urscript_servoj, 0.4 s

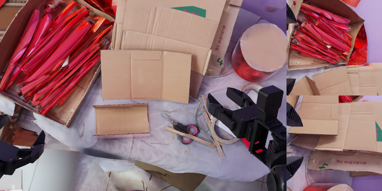R joints 17 -18 2 -122 -22 52 22, 394 -143 128, 60 54 -60, 43 -84 -33, 57. L joints 54 9 26 -134 10 22 -30, 261 329 161, 78 -23 -58, -28 -96 1, 94. Camera 152 27 1177, 20 2 -98, 12 -99 0
servoj([0.2895, -0.3088, 0.0290, -2.1277, -0.3790, 0.9060, 0.3767]) # right
rq_move(102) # right
servoj([0.9431, 0.1553, 0.4619, -2.3388, 0.1731, 0.3771, -0.5221]) # left
rq_move(0) # left

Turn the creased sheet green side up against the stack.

servoj([0.0982, -0.3670, 0.1452, -1.8586, -0.4605, 0.8563, 0.5372]) # right
rq_move(159) # right
